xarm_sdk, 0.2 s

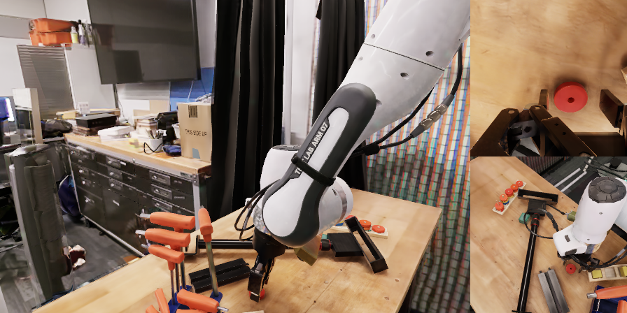R 495 45 21, 14 6 -99, -36 93 1, 52. Camera 153 463 475, 68 -69 -25, -72 -70 -2
arm.set_servo_cartesian([495.5, 45.3, 21.0, 179.6, 9.0, -158.8])
arm.set_gripper_position(561)

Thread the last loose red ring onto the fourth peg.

arm.set_servo_cartesian([501.5, 46.5, 15.4, 180.0, 10.1, -159.0])
arm.set_gripper_position(557)
